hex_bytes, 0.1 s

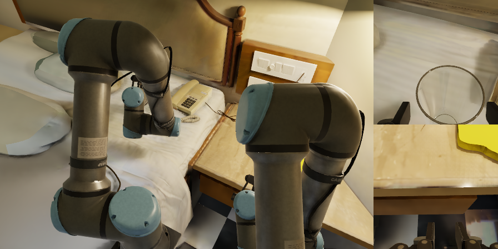R 248 869 497, 28 83 49, 86 0 -51, 28. L -186 717 981, 4 57 82, 100 0 -5, 88. Camera 1047, 0 68 74, 100 0 0

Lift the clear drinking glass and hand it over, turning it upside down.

8888C77407FC84B7FFAD38017FF7F9800800800009
